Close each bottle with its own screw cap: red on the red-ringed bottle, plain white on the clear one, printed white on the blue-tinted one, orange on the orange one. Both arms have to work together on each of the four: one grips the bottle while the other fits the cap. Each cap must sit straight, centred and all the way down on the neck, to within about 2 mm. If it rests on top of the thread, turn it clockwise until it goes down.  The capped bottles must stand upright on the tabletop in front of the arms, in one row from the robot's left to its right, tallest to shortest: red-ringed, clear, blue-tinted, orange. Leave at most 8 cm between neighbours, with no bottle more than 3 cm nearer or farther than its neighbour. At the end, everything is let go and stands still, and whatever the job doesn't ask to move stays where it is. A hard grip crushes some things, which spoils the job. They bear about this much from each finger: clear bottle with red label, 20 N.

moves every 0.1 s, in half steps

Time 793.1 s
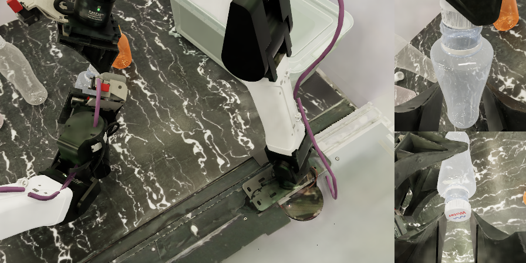C562 R453628354456585471471517594030 L441647350480515597585551510046

R503486499
R503490499
R502490501
R501492503
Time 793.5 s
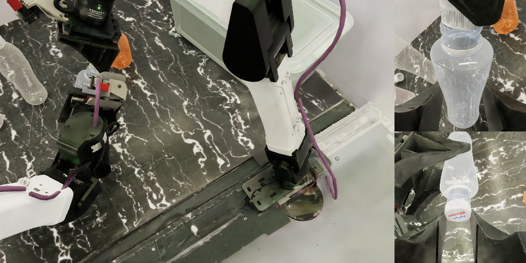C562 R453626353456585471471516594030 L442646350480513597586550511046

R499496502 L499504497
L499504497
R498504503 L499504497
R498504503 L499504497
R498502503
R499502502 L499504497
R498502503
R499502502
R499502502
R499502502
R497502501
R496500500
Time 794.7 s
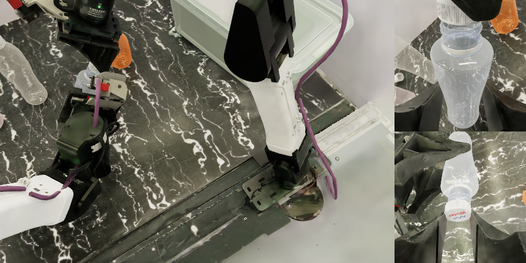C562 R453626353455585472470516594030 L442646350480514597586550511046

R494502501
R494502501
R496506502
R496508502
R494512501
R493516500
R491520499
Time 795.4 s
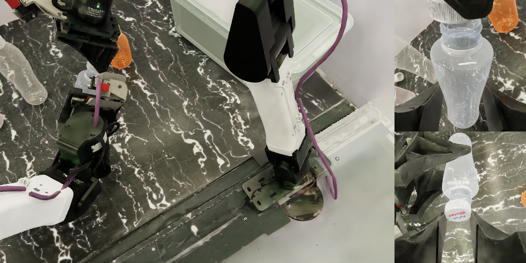C562 R452625353455584472470515594030 L442646350480514597586551510046

R491524499
R491528499
R492534497
R496530500
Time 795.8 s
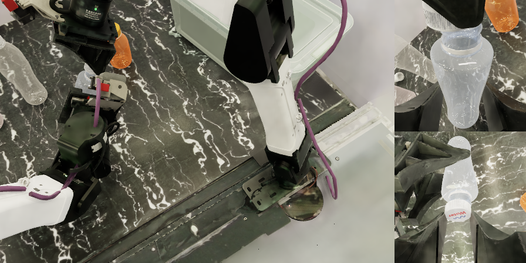C562 R451626353454584472469514594030 L442646350480514597585551510046

R496526500
R496522500
R497522498 L500496500
R497522498
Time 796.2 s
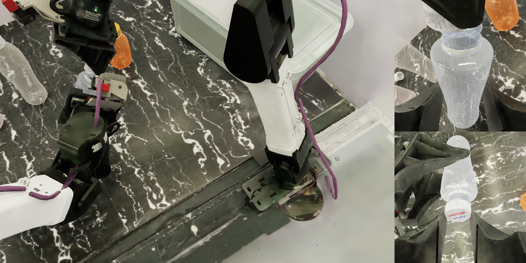C562 R451627353454584472470514594030 L441647350480515597585551510046

R497522498
R497520498 L502494501
R497514498 L502492504
R498508496 L502492504
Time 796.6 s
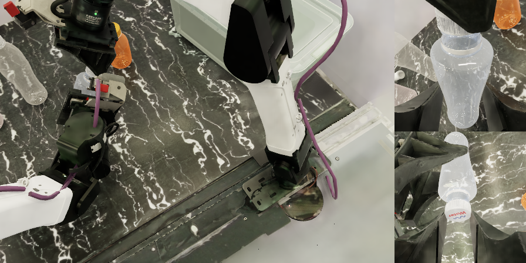C562 R451629353455585473471514595030 L441647350479515597585551511046

R498504496 L503492502
R502502497 L503496502
L503498502
L503496502
L502498501
hold
L502498501
L503498502
L502498501
L502496501
L502498501
hold
R499504497490516494504
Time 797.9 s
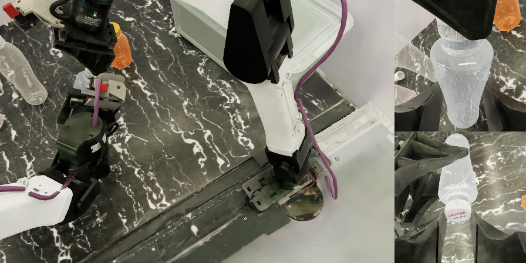C562 R451629353455585473471515595030 L441647350479514597585551511046

R495506497481532488500
R493506496463564477500
R493506496449588468500 L499496502
R493502496439606462500 L501494503
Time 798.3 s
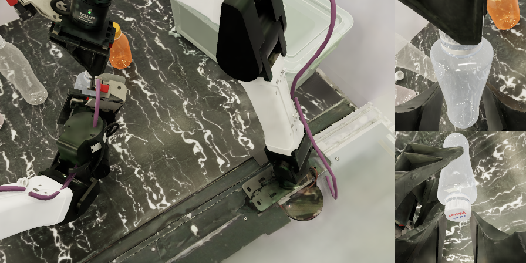C562 R450631353456585472500531595030 L441647350479515597585551510046

R496498495434616462500 L501494503
R496496495432620458500 L501492503
R496494495432622458500 L501492503
R496496495430622457500 L501494503
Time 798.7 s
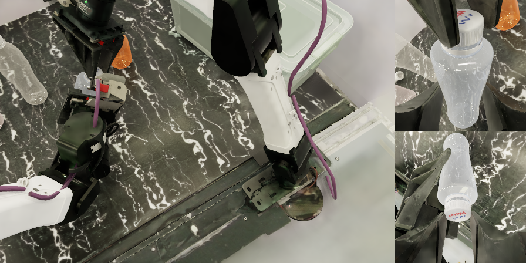C562 R451631353456585470555551566030 L441647350480515597585551510046

R496498495429622456500 L499494502
R494500494429622456500 L499496502
R494498494429622456500 L501496503
R495490492442606461500 L501492503
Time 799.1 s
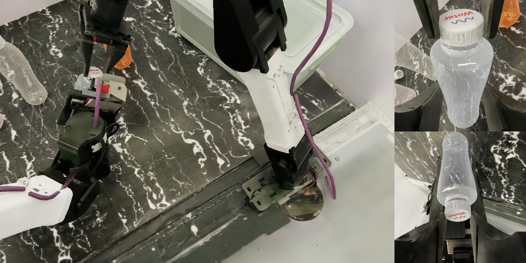C562 R451632353456583466587548506031 L441648349479516596585551510046

R496486495453592466500 L502488504
R496484495472562478500 L502488504
R497486498483540485500 L502490504
R496488500493524493500 L501490503
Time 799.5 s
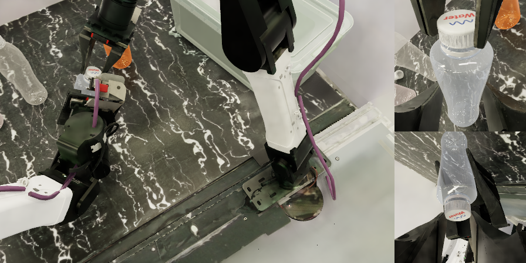C562 R451631352456583465589537474031 L441647350479515597585551511046

R497490501498514496500 L501492503
R500492500501510498500 L503494502
R500494500504508498500 L505494503
R500494500504506498500 L504496500
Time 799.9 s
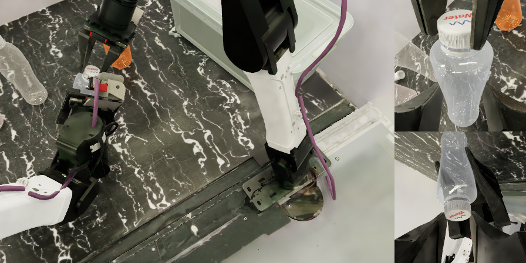C562 R451631352455583466589535470030 L440646350479514597585551511046

R499496502 L504498500
hold
L503504499
L503504499
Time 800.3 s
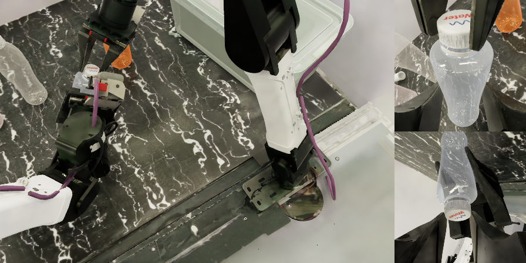C562 R451630352455583466588535468030 L440646350479514597585551512046

L503504499
L503504499
L503504499
L503504499
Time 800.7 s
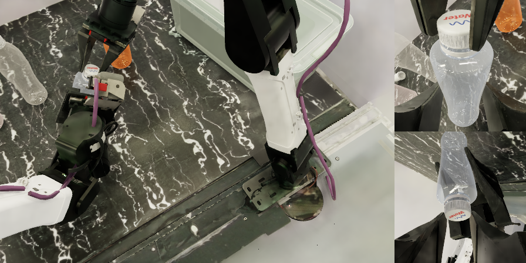C562 R451630352456583467588534468030 L440646350479514597585551512046

L503502499
L503502499
R500500500502498501516
R500500500502498501516
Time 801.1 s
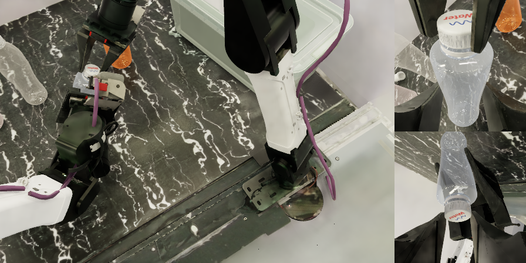C562 R451630352456584467589534469038 L441645350480513597586550511046

R499500502501498503513
R502498508 L488514493494498501490
R503498511 L480520490492494502490
R502498508 L481522488492494502490
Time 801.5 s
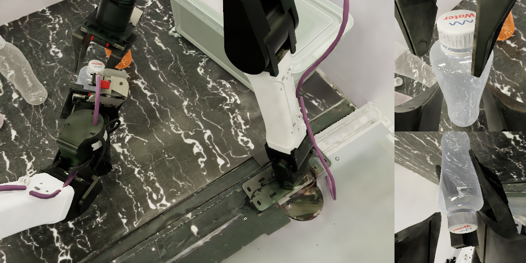C562 R451631351457584467589534470045 L443644351482512598586549510046

R501498506 L483522489491496504490
R501498506 L486520489493496503490
L487518490493496503490
R506490501 L490516494494496501490
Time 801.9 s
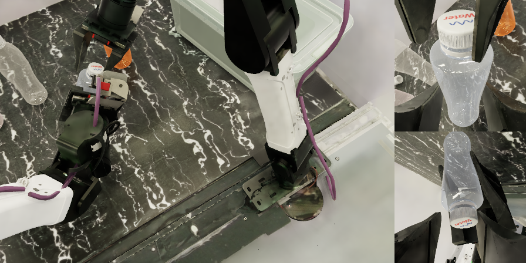C562 R451630352456584468589535470045 L443645350482514597586550509046

R511480502 L493510496
R523456512501500503500 L495506497
R535432519504500505500 L497504498
R546416521510498511500 L488500519505498492490
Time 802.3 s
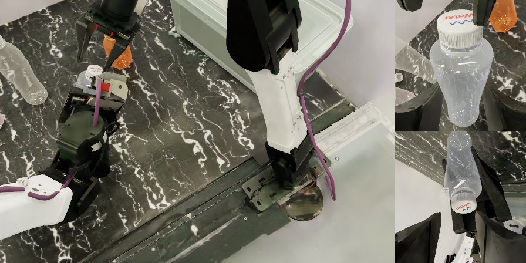C562 R452627355454583469588537470045 L442646350481515597586551509046

R555412518512498515500 L482500541511498483490
R558432501508496510500 L461500589522498464490
R555446487506496509500 L452500630534502448490
R538464481504496505500 L455500660541504438490
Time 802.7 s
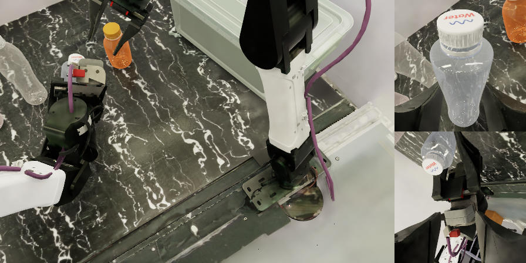C562 R459618359449582474585544471045 L433648357476513596590541517046

R524480480 L460496663546508434490
R513492482 L482498639544512440490
R511500486495498497500 L495504617542514448490
R509500485493498496500 L513516574530514467490
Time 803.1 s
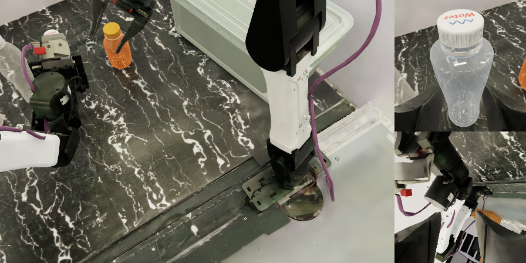C562 R461616358448582476585546473045 L422653379475503597596509525046

R509500485493498496500 L523520547523514479490
R507500488495498497500 L525510525516512489490
R505500492 L521498520516510493490
R503500495 L519496519512508496490
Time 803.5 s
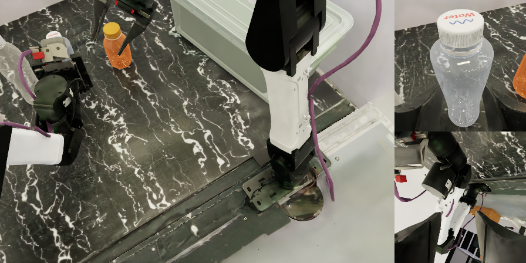C562 R462616357449582473585544473045 L423656382477501597597502523046

L517496518510508499490
L516500517508506498490
L516498517507506500490
L516498517507506500490
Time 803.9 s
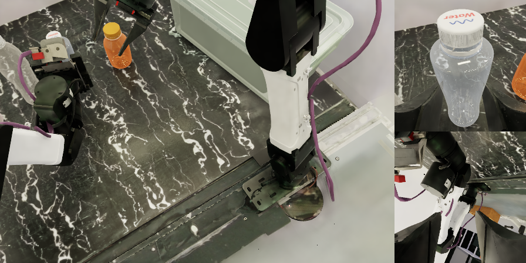C562 R462616357449582473586544473045 L423655382477500597597501523046

L516498517507506500490
L513500513507506500490
L511498509504504500490
L507496504
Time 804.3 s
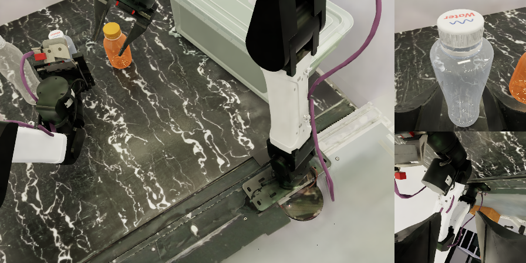C562 R462616357449582473586544473045 L424656383479497598598500521046

L505496503
L504496500
hold
hold
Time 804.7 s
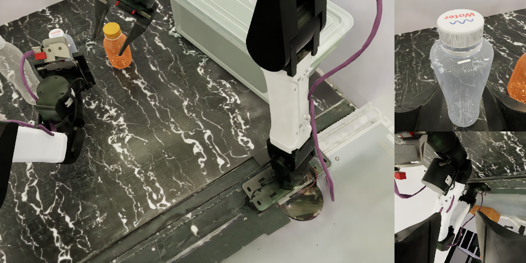C562 R462616357449582473586544473045 L425655384480496598598500520046

hold
hold
hold
hold
hold
